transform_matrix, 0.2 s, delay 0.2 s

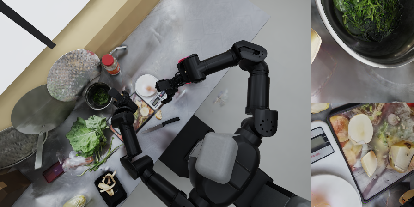R 447 -112 125, 26 46 -85, 87 -49 0, 88. L 658 57 43, 56 0 -83, 0 -100 0, 64. Camera 341 45 1191, 8 -10 -99, -77 -63 0
right matrix: 0.419 0.871 0.258 0.447 0.738 -0.492 0.461 -0.112 0.529 -0.002 -0.849 0.125; gripper: 0.088
left matrix: 0.829 -0.002 0.559 0.658 -0.002 -1.000 0.000 0.057 0.559 -0.002 -0.829 0.043; gripper: 0.064

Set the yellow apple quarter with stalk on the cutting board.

right matrix: 0.419 0.870 0.259 0.447 0.737 -0.492 0.462 -0.112 0.530 -0.003 -0.848 0.125; gripper: 0.089
left matrix: 0.823 -0.127 0.553 0.637 -0.101 -0.992 -0.077 0.084 0.558 0.007 -0.830 0.070; gripper: 0.057
